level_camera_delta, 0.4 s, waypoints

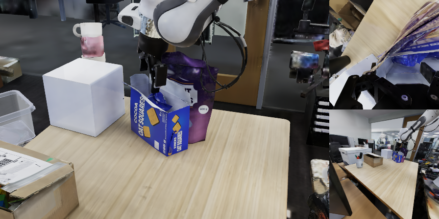R -42 373 897, -12 94 32, 36 34 -87, 88. Camera 532, 0 46 89, 100 0 0

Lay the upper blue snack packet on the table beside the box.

R500503495501499501500
